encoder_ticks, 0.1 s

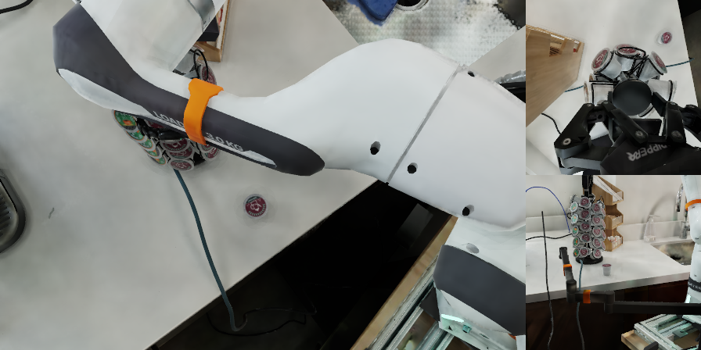R joints 29 21 -23 -77 9 96 -44, 652 122 342, 0 1 -100, -76 65 1, 67. Camera 326 263 1029, 14 -17 -98, -77 -64 0
2373,2283,1782,1176,2146,3145,1545,67

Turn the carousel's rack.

2373,2295,1778,1191,2145,3139,1544,26
